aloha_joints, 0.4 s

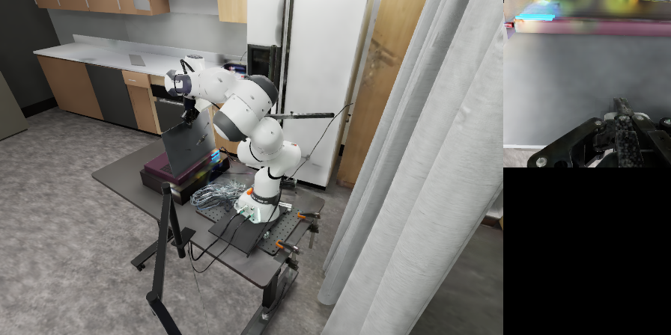R joints 116 -43 52 -140 42 116 -39, 14 464 343, -3 23 -97, -99 -11 0, 0. Camera -800 -475 956, 67 47 -58, 57 -82 0
[2.033, -0.757, 0.911, -2.435, 0.741, 2.025, -0.689, 0.00]

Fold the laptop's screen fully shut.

[1.834, -0.556, 1.189, -2.338, 0.786, 2.302, -0.645, 0.00]
